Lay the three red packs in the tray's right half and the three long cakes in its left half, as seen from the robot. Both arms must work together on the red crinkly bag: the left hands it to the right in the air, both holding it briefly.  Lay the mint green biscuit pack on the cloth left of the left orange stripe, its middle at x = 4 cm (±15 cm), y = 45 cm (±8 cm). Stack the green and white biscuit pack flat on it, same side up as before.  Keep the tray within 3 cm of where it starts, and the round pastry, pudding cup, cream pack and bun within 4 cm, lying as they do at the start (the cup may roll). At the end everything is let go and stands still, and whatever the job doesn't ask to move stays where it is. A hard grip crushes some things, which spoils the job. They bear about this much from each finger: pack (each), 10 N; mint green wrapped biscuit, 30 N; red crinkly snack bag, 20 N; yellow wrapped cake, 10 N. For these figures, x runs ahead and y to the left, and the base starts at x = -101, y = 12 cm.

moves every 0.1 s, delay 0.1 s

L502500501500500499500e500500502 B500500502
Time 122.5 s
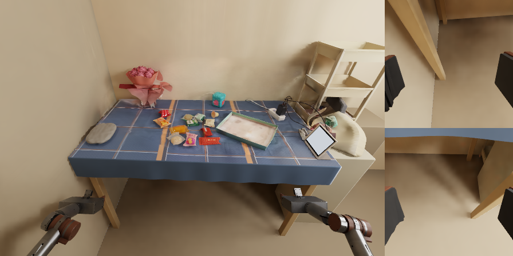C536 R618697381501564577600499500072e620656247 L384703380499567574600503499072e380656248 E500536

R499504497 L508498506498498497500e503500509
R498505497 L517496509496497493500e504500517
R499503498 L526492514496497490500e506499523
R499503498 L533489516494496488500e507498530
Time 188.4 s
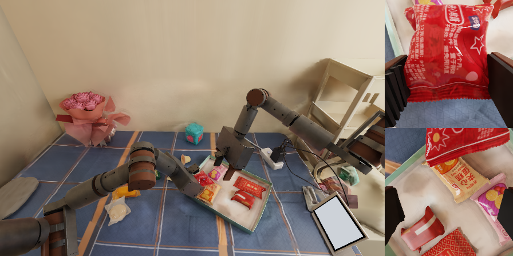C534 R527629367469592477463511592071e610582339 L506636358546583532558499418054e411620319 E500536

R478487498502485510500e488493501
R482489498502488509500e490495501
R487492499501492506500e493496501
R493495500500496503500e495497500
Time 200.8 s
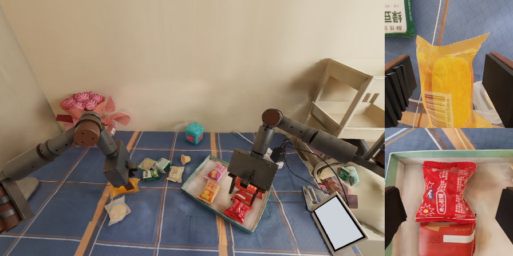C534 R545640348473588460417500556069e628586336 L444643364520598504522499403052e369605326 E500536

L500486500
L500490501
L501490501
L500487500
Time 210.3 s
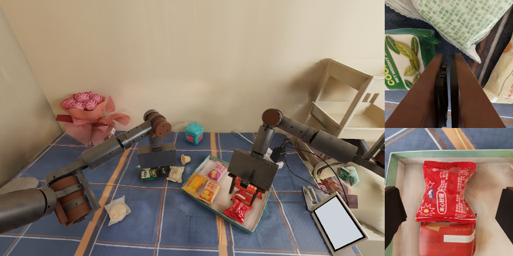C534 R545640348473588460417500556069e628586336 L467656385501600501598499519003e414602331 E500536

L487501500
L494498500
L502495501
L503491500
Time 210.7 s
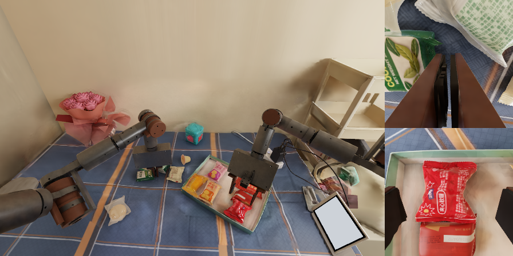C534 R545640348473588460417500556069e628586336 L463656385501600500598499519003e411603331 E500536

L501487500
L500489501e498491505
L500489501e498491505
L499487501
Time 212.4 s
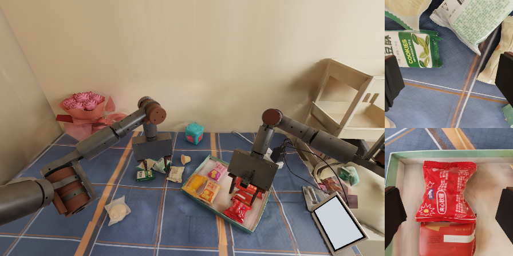C534 R545640348473588460417500556069e628586336 L464645387501600500596499529072e413596334 E500536

L507498520501472498500e519489499
L508500518500469499500e522487499
L508502515499469500500e524486498
L508503511499471500500e523487497
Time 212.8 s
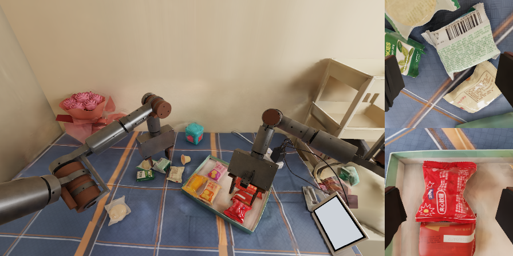C534 R545640348473588460417500556069e628586336 L466645395502600502574497567072e421591334 E500536

L508504506499474500500e520489496
L507505502498479500500e517490497
L506505500499484501500e513491497
L504503499499491501500e508495498
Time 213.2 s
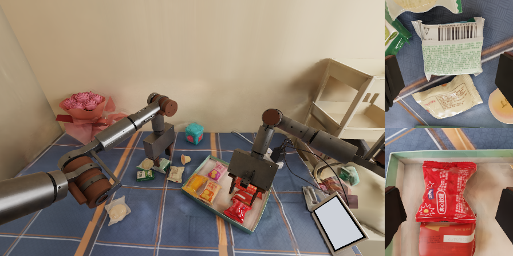C534 R545640348473588460417500556069e628586336 L469647398501600501545499589072e429587332 E500536

L502501499e504497499
hold
hold
hold
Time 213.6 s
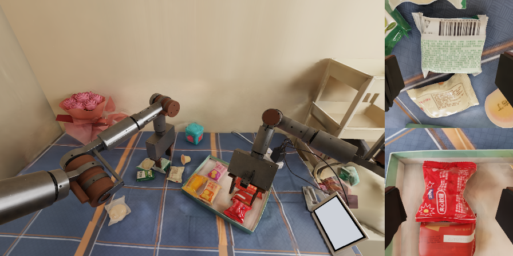C534 R545640348473588460417500556069e628586336 L470648397500600500541500591072e431585332 E500536

hold
L498504502
L497508504501499500500
L497510502
L499510501
L500512500
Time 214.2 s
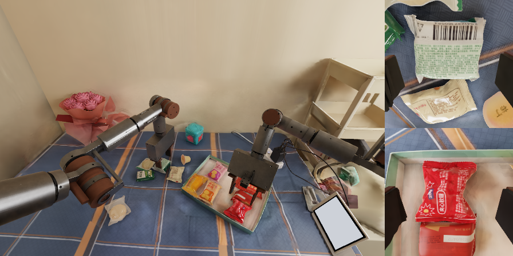C534 R545640348473588460417500556069e628586336 L470650399501600501540499592072e430586332 E500536

L500511500e492502503
L500508499e491501504
L497506500
L499505500
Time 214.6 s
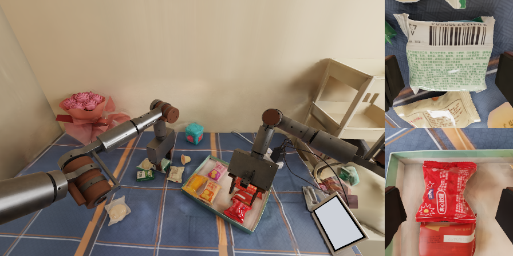C534 R545640348473588460417500556069e628586336 L470654399500600501540499592072e429586333 E500536

L500504500
L500502500500500500482
L500500500500500500482
L500500500500500500493
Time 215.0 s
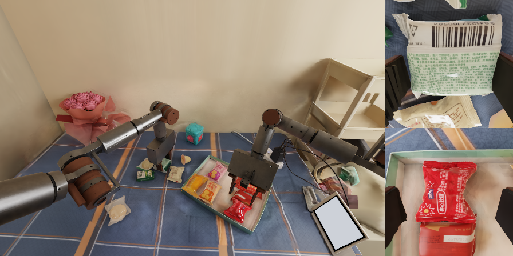C534 R545640348473588460417500556069e628586336 L469655399500600501540499592060e428587333 E500536

hold
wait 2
L500497500
L500494500
L500490500
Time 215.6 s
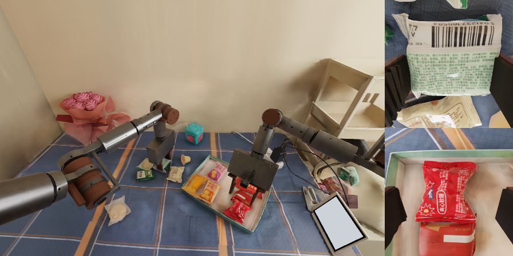C534 R545640348473588460417500556069e628586336 L469655398500600501540499592057e428587333 E500536

L500487500e492494505
L500491501e492494505
L498491502
L500487500
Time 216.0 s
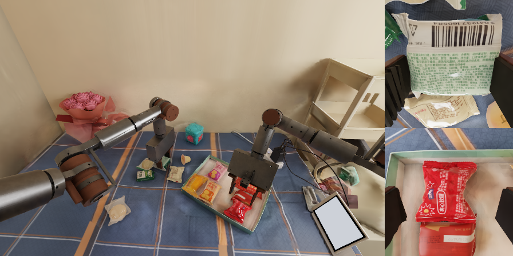C534 R545640348473588460417500556069e628586336 L469651398500600501540499592057e426585334 E500536

L500491500
L500492501
L500489500
L500493500
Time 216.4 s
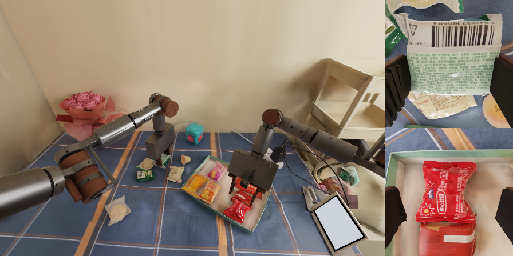C534 R545640348473588460417500556069e628586336 L469647398500600501540499592057e426583335 E500536

L500498500
hold
hold
hold
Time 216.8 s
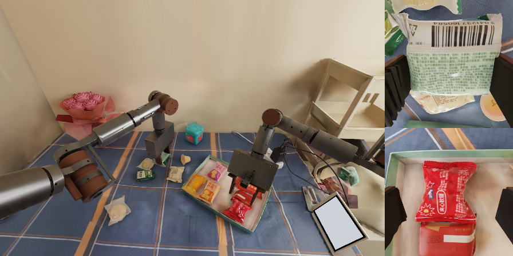C534 R545640348473588460417500556069e628586336 L469645398500600501540499591057e425583335 E500536

hold
L495500503500501499500e495501502
L479502510501503498500e480505505
L457504518502506498500e461509509
L438505522503510498500e444510510
L423505520503512499500e430510508
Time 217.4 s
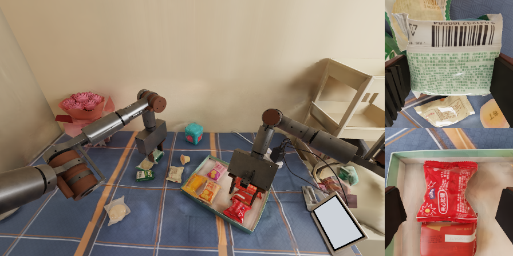C534 R545640348473588460417500556069e628586336 L457645404504600503547496588057e413585337 E500536

L412506512503515500500e420508503
L408506502502517502500e414504496
L408506491501519503500e415499489
L414505481499519503500e420495483
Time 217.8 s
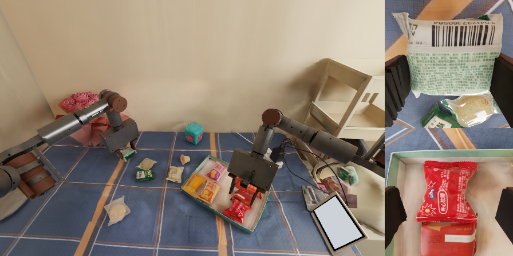C534 R545640348473588460417500556069e628586336 L422647406505600505568493573057e381587337 E500536

L424505473498518504500e429490479
L437504471497515504500e441488479
L454503474497511503500e457489482
L473502484498507501500e475493488
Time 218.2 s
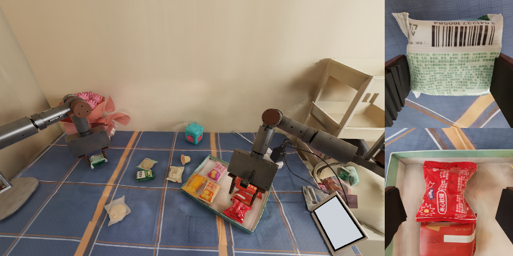C534 R545640348473588460417500556069e628586336 L393649395501600501584498554057e355584329 E500536

L489501493499503500500e490498495
L497500498
hold
hold
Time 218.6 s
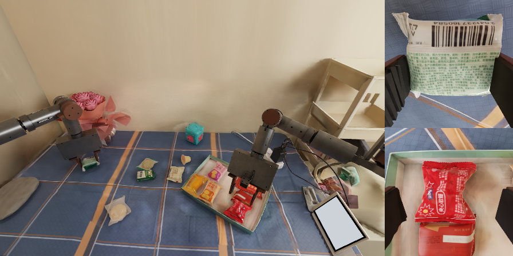C534 R545640348473588460417500556069e628586336 L389649393501600500586499550057e349583327 E500536

hold
L501503501
L501506503
L501509502
L500511500
L500509499
L500507500
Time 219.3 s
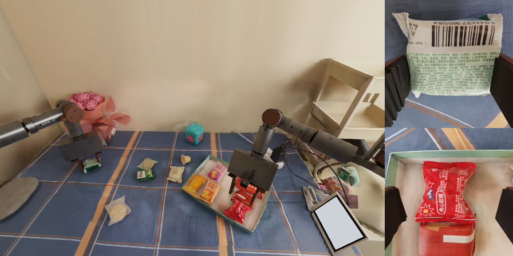C534 R545640348473588460417500556069e628586336 L389653393501600500586499550057e350584327 E500536

L500505500
L500503500
L500502500500500501515
L499501500500500501515
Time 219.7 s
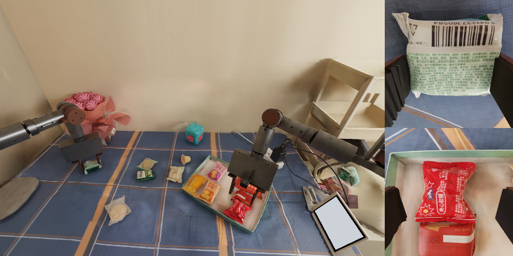C534 R545640348473588460417500556069e628586336 L389654393501600500586499550062e350585327 E500536

L500500500500500500505
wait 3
L500497500
L500493500
L500489500
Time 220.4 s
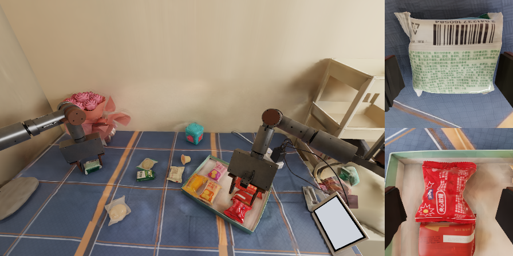C534 R545640348473588460417500556069e628586336 L389654393500600500587500550072e350585327 E500536

L500487500
L500490501
L500490501
L500487500
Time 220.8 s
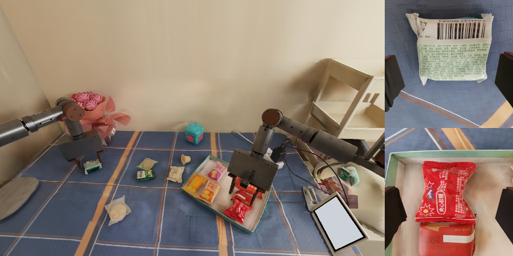C534 R545640348473588460417500556069e628586336 L389650393500600500587500550072e350583327 E500536

L500490500
L500490500
L500488500
L500492501
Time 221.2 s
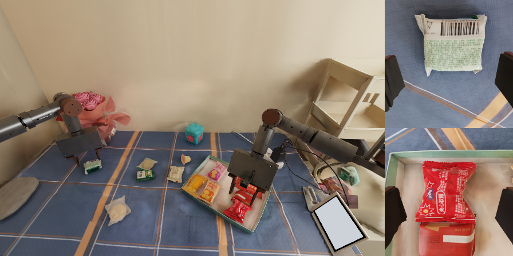C534 R545640348473588460417500556069e628586336 L389646393500600500587500550072e350581328 E500536

L500498501
hold
hold
L514502499500502500500e509503504
L549508498499507500500e531511513
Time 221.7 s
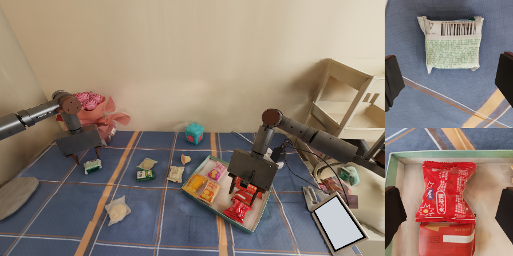C534 R545640348473588460417500556069e628586336 L390644393500600500587500550072e352581329 E500536

L590513495499514500500e558518522
L617511488499519500500e577519523
L621505481500519499500e582515518
L605499478501517499500e572510510
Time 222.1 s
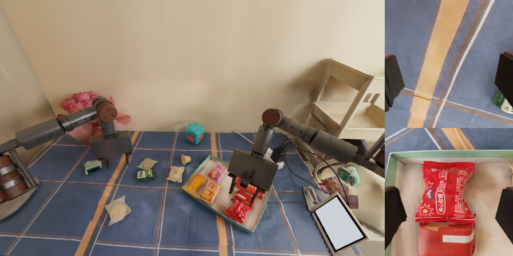C534 R545640348473588460417500556069e628586336 L428648390500600499595500531072e373587336 E500536

L568496483501511500500e548505504
L527497492501504500500e519501501
L505500499
hold
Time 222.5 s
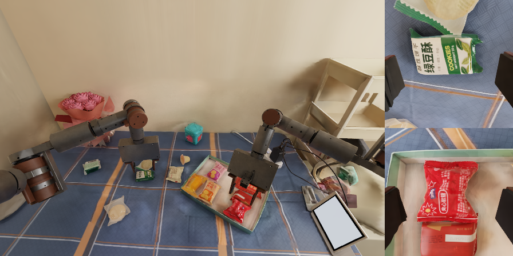C534 R545640348473588460417500556069e628586336 L451647384500600500598500518072e391589338 E500536

hold
hold
L500504499
L500508499
L500510500
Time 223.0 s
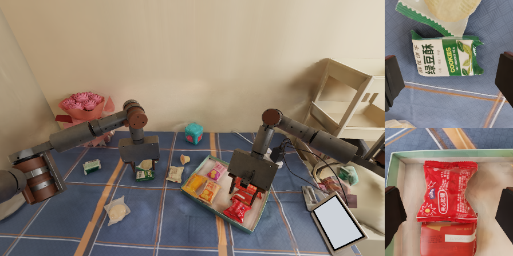C534 R545640348473588460417500556069e628586336 L451648385500600500598500518072e391590338 E500536

L499511500e505515494
L499511500e506517494
L502512499
L500509499
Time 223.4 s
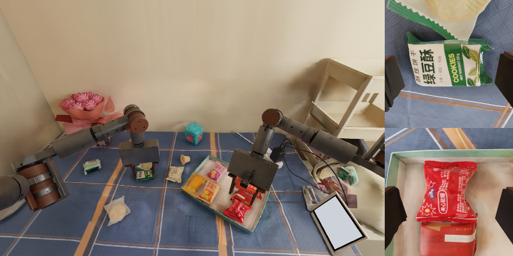C534 R545640348473588460417500556069e628586336 L450652385500600501598500519072e392594336 E500536

L500506500
L500504500
L500503500
L500502500500500500491
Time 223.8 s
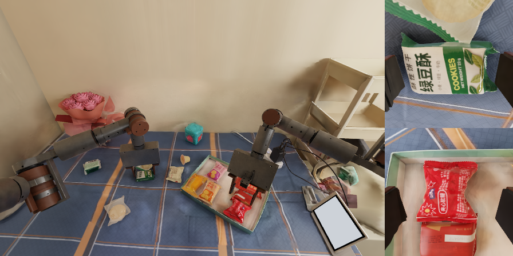C534 R545640348473588460417500556069e628586336 L451655385500600500598500519072e393595336 E500536

L500501500500500500491e502505498
Le503504498
hold
hold
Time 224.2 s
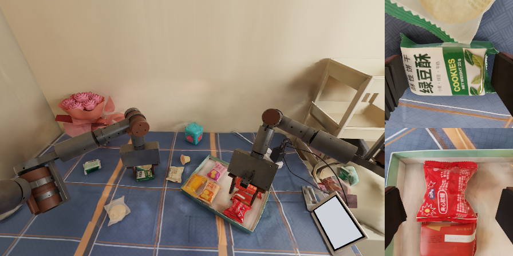C534 R545640348473588460417500556069e628586336 L451655385500600501598500519065e393596336 E500536

hold
L500497500
L500494500
L500490500
L500487500
L500491501
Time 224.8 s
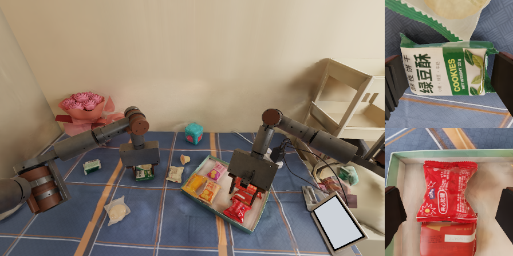C534 R545640348473588460417500556069e628586336 L451653384500600500598500518065e393596336 E500536

L500491500
L500488500
L501491501
L500491500
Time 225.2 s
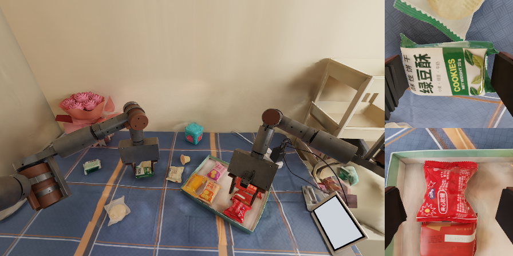C534 R545640348473588460417500556069e628586336 L451649384500600500598500518065e393594337 E500536

L500489500
L501493501
L500498500
hold
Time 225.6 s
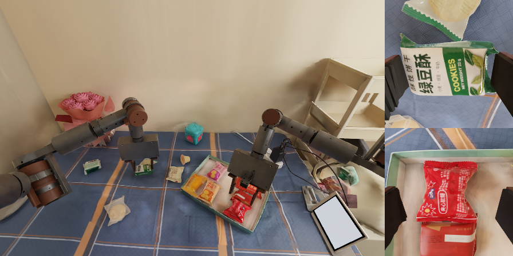C534 R545640348473588460417500556069e628586336 L451645385500600500598500518065e393592337 E500536

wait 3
L487501504499498500500e492500500
L452503514498491500500e469501497
L411504523498484499500e443502492
L384501523499480499500e426499485
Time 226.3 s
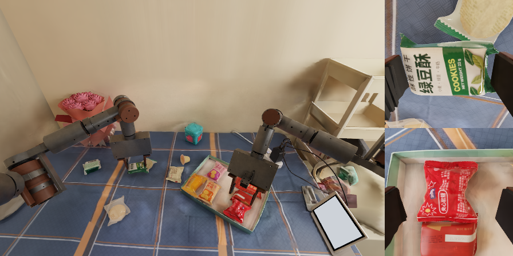C534 R545640348473588460417500556069e628586336 L437645389501600499596499527065e385592336 E500536

L378495517501479500500e425495480
L393490511502482501500e438492480
L431491505501488501500e462493486
L472496501500495501500e485496494
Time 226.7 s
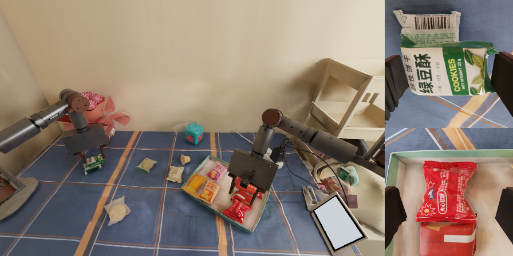C534 R545640348473588460417500555069e628586336 L392643394501600500585499552065e359590329 E500536

L495499500
hold
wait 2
L501503501
L502506502501501499500
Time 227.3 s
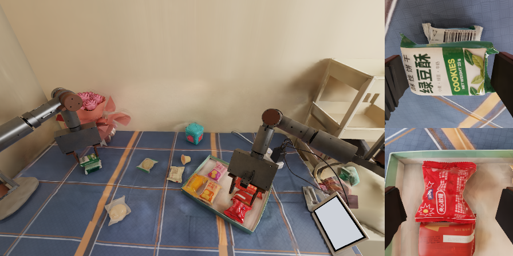C534 R545640348473588460417500556069e628586336 L388643395500600500584500554065e356589328 E500536

L502509502
L500511500
L500510499
L500508500
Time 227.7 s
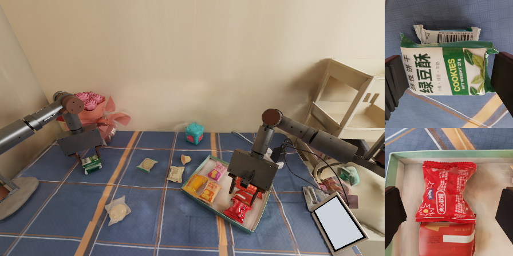C534 R545640348473588460417500556069e628586336 L389646395501600501585498553065e356591328 E500536

L500505500
L500503500
L500502500500500500508
L500501500500500500508
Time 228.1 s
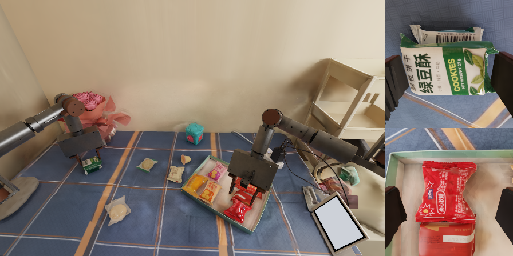C534 R545640348473588460417500556069e628586336 L389648395501600501585498553068e356592327 E500536

hold
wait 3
L500496500
L500493500
L500489500
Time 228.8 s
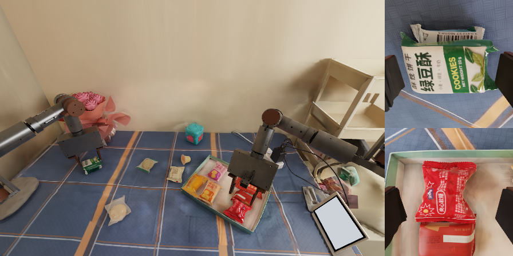C534 R545640348473588460417500556069e628586336 L389648395501600500585499553072e356591327 E500536

L500486500
L500489500
L500489501
L500487500
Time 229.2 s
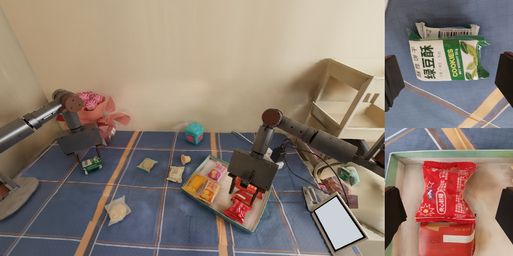C534 R545640348473588460417500556069e628586336 L389643395501600500585499553072e356590328 E500536

L500489500
L500489500
L500487500
L500491501
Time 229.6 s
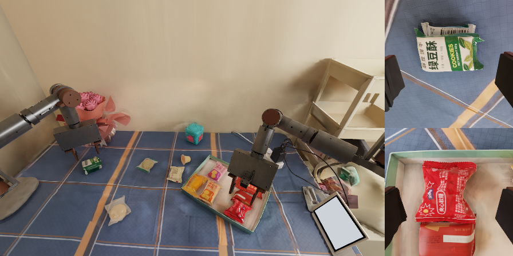C534 R545640348473588460417500556069e628586336 L389638395501600500585499553072e356587329 E500536

L500497501
hold
hold
hold
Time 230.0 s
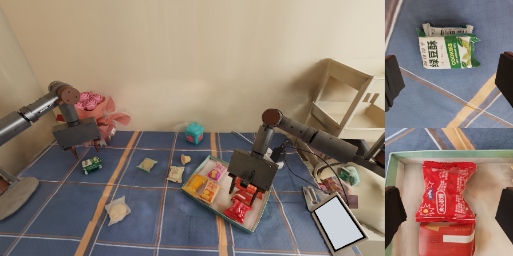C534 R545640348473588460417500556069e628586336 L389637395501600501585499553072e356586329 E500536

hold
hold
hold
hold
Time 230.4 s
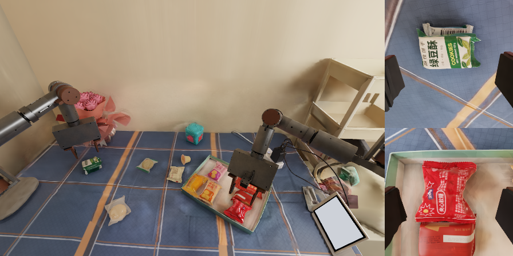C534 R545640348473588460417500556069e628586336 L389637395501600501585499553072e356586329 E500536

hold
hold
hold
hold
